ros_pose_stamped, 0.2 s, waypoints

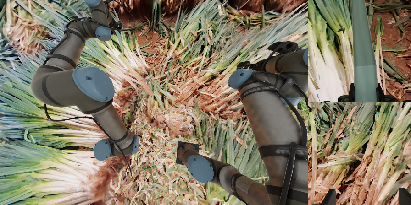R 599 -519 428, 45 -12 -88, -26 -97 0, 87. L 859 390 404, 43 13 -89, 48 -87 11, 29. Camera 219 -40 947, 20 10 -98, 14 -99 -7
right_pose: {position: {x: 0.5990, y: -0.5191, z: 0.4281}, orientation: {x: 0.962, y: -0.126, z: 0.240, w: 0.032}}
right_gripper: {position: 0.0872}
left_pose: {position: {x: 0.8592, y: 0.3900, z: 0.4035}, orientation: {x: -0.938, y: -0.256, z: -0.233, w: 0.003}}
left_gripper: {position: 0.0292}

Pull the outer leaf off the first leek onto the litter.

right_gripper: {position: 0.0875}
left_pose: {position: {x: 0.8485, y: 0.2699, z: 0.3299}, orientation: {x: -0.958, y: -0.180, z: -0.223, w: 0.000}}
left_gripper: {position: 0.0291}
